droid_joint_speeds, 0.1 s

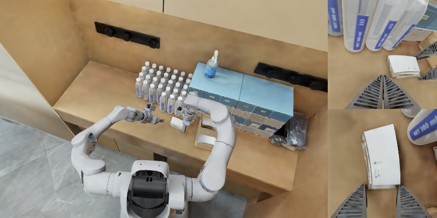R joints 50 -25 -133 -76 82 -53 24, 535 -200 17, 0 -1 -100, 85 -53 1, 71. L joints 5 41 58 -93 -90 51 13, 569 -24 51, 32 -58 -75, -51 -77 38, 0. Camera -166 -39 1351, 54 1 -84, 6 -100 3

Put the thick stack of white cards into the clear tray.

[0.00, 0.01, 0.00, 0.01, 0.01, 0.00, 0.00, 0.40, 0.00, 0.00, 0.00, 0.00, 0.00, 0.00, 0.00, 1.00]
